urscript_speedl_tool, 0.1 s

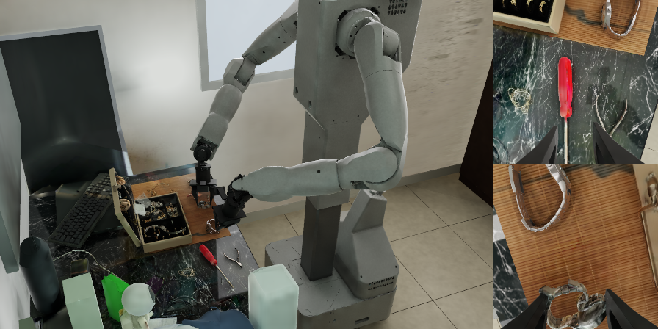R -168 1251 1556, 2 94 -34, -100 0 -5, 46. L -89 1160 1316, -35 92 19, 83 21 53, 29. Base. Camera 1304, 0 56 83, 100 0 0

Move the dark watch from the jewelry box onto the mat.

speedl(in_tool([0.000, -0.006, 0.018, -0.01, 0.02, 0.00]), a=5) # right
rq_move(251) # right
speedl(in_tool([0.000, 0.000, 0.000, 0.00, 0.00, 0.00]), a=5) # left
rq_move(170) # left
set_base([0.000, 0.000, 0.00])
